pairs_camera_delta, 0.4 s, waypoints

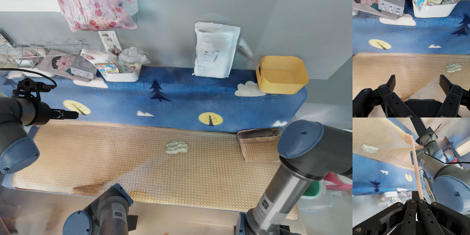R 50 323 362, -61 -14 78, -75 43 -51, 0. L -418 -11 667, 7 1 100, 100 6 -7, 88. Camera 1510, -5 -49 -87

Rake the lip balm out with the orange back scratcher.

R: position x=-30 y=+107 z=+45 rotation rx=-6.0 ry=+9.5 rz=+18.8 grip=-1
